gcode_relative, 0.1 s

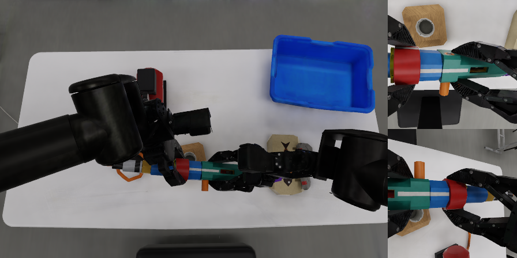R 380 -45 156, 3 72 -69, 100 -5 -1, 46. L 382 39 169, -32 -29 -90, -94 -3 34, 56. Camera 302 -1 849, 27 1 -96, 0 -100 -1

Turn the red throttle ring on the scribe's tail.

T1 G91 G1 X0.0 Y0.0 Z0.0 A0.0 B0.0 C0.0 S35.0
T2 G91 G1 X0.4 Y-0.1 Z0.3 A-0.2 B-4.1 C-0.9 S45.4
